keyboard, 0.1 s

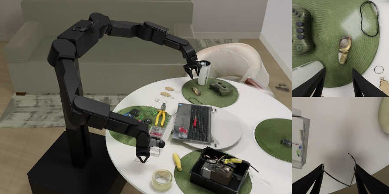R -11 1187 1199, 2 100 1, -4 1 -100, 53. L 326 1126 1892, 29 94 -19, -87 18 -46, 46. Camera 1244, 0 56 83, 100 0 0

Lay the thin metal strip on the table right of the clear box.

R> f7 x5 L> z2
